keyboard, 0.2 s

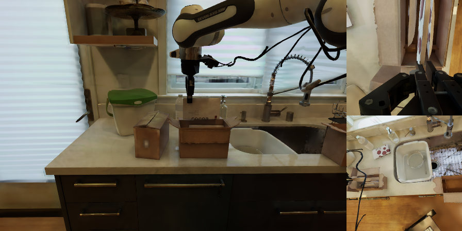R 70 180 785, 3 99 12, 0 12 -99, 11. Camera 434, 0 30 95, 100 0 0

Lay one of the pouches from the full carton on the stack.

> d15 r8 w21 i3 q4 j1 x11
